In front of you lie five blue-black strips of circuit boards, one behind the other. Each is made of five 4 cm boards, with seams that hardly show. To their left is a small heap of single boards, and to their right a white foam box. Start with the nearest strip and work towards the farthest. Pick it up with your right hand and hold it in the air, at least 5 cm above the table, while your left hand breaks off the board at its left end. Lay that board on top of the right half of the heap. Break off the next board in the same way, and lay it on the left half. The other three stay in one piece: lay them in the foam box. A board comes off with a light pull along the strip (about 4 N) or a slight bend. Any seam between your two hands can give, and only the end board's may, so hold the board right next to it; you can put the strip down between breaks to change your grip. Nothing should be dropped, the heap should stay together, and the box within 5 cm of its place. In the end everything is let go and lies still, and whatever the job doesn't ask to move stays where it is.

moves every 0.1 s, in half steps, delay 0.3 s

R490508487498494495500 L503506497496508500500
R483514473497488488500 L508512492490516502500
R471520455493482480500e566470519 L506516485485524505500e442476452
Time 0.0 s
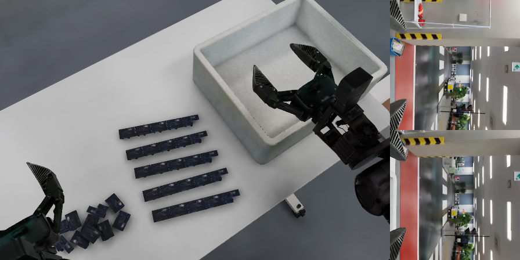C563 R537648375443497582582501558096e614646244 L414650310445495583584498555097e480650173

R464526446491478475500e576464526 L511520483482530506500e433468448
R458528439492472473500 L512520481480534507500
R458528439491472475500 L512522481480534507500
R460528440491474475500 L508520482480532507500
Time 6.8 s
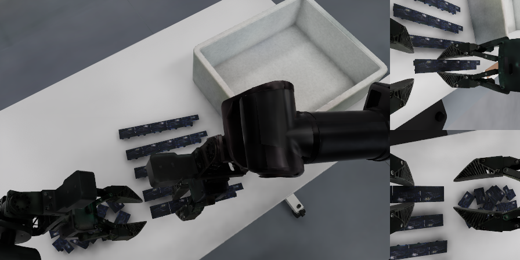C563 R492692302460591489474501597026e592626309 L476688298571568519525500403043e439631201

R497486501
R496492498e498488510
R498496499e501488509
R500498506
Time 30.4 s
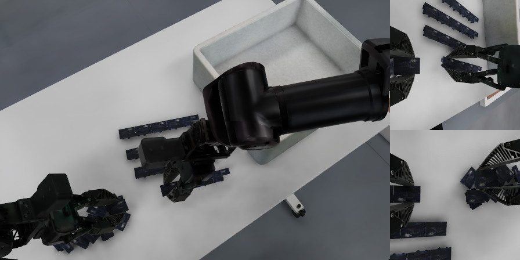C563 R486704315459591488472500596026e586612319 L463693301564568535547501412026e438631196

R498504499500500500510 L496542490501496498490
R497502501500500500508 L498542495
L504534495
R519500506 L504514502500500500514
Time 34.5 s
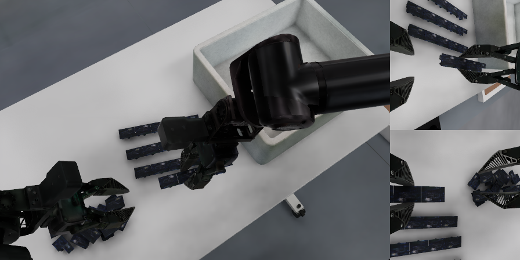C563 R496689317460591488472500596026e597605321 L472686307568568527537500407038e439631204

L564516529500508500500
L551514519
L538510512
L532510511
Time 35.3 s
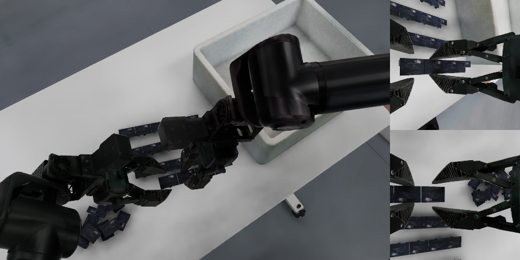C563 R496689318460591488472500596026e597605321 L490690316571568520528500404030e447633217

L502502501500500500474
L502502501500500500474
L489502495
L475502492
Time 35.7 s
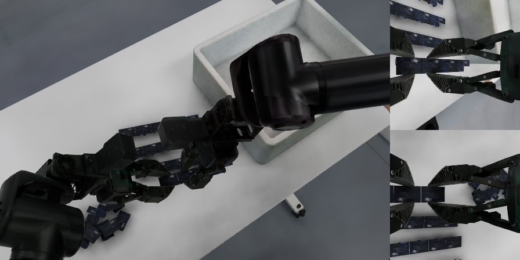C563 R496689318460591488472500596026e597605321 L490690316570568520528500404027e447633217

R509484510500506500490 L448504485500498500490
R520470524500512500490 L427504478499494502490
R518470525502510501490 L442500484500494500490
R521466528502512501490 L446500484500492500490
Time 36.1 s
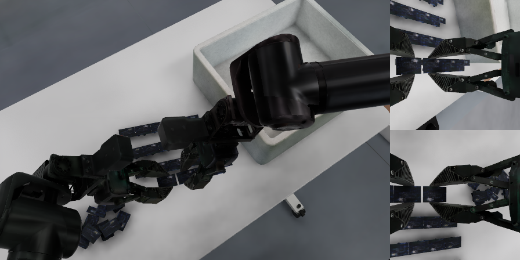C563 R497688318460591488474501596026e598605321 L486690314570568520527500404027e445633216

R527456533500516500490 L439502481500490500490
R533448546500518500490 L426502475500488500490
R534450549500520500490 L428500476501488498490
R535454552502522501490 L426502475500486500490
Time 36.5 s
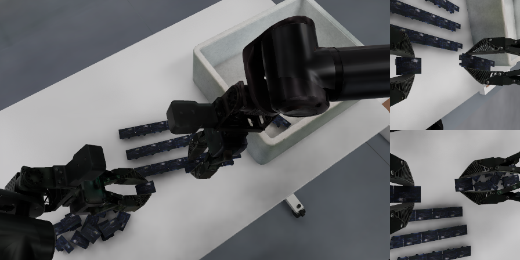C563 R502681324459591493483500599026e602602321 L474691310569569524533500405027e442631211

R537456552502522501490 L424504474500486500490
R543470553500522500490 L426502475500486500490
R545484558500524500490 L426502475500486500490
R549492560500526500490 L427502478500486500490
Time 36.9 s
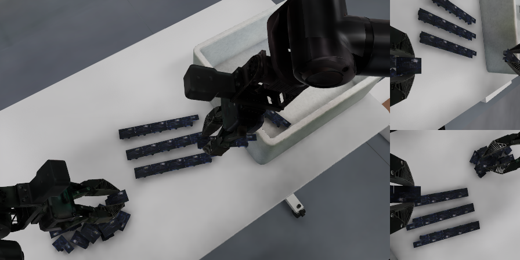C563 R509672333458591499497500600026e609598321 L460691306567568530541500409027e438630205

R549498558500528500490 L427506478500486500490
R549502560500528500490 L428508476500486500490
R548506557500526500490 L430510475500488500490
R548506557500526500490 L451518483500492500490
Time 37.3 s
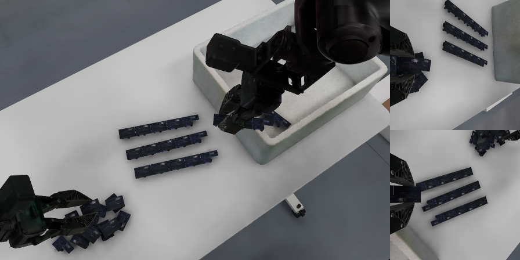C563 R517669345458591506515500599026e615596319 L446693301564568535549500413027e435628200

R549506558498526499490 L469526491
R548504557498526499490 L480528496500496500490
R548504557500526500490 L490522498
R549506558500526500490 L496518498
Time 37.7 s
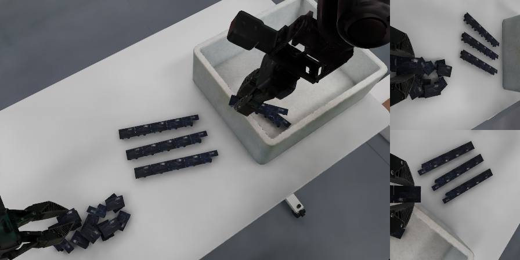C563 R527669356460591514532500595026e620594317 L435696297562568539554500416027e435627199

R549506558501526498490 L502516501
R548506557501526498490 L499510502501500498514
R548508557498526499490 L501502503503500499506
R550508556498526499490 L501500503500500500505
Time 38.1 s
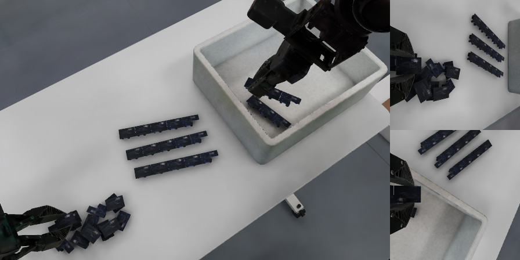C563 R536670367463591521549500587026e622593316 L434701297561569540555500416027e436628201

R541528548500522500490
R533550540500518500490
R533562529498516499490
R519570512498510499490 L502488501
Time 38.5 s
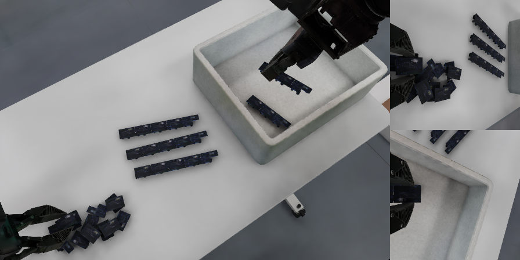C563 R544671379467590527563500578026e623594315 L434701297561568540555500416032e436628202

R508578501 L500476500
R503580493 L498472499
R503554493 L496480498
R502544494 L498472499
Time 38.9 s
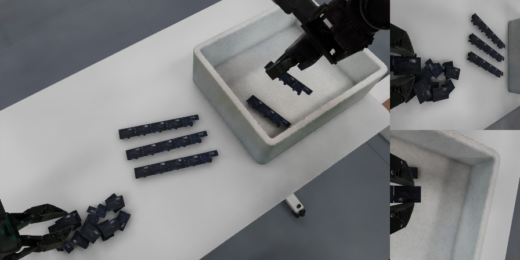C563 R548684383469590530568500573026e623597315 L435699297562568539554499416032e435628201

R501542498 L496466498
R502546494 L496462500
R502538494 L498470499
R502528496 L498480499
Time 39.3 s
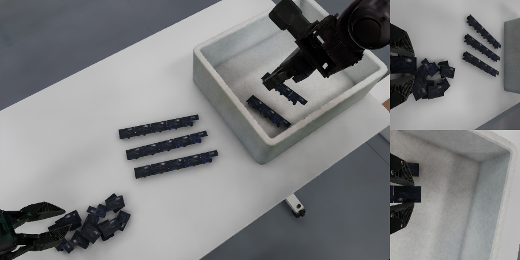C563 R548693383469590530568500573026e621600314 L434694297561568539554499416032e434627199

R502522496 L498482499
R502518496 L496484498
R502518496 L496482498
R502518496 L496482498
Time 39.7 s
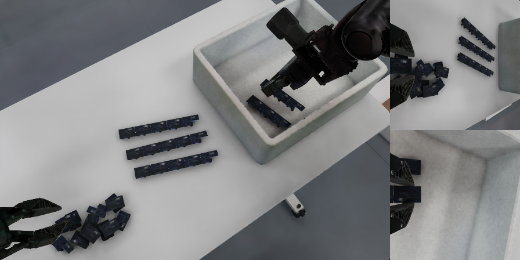C563 R548699383469590529568500573026e620603314 L435689297562568539554499416032e433625197

R502516496 L498482499
R502514496 L498486499
R501510498498500499514 L498492499
R501508498498500499512 L496496498
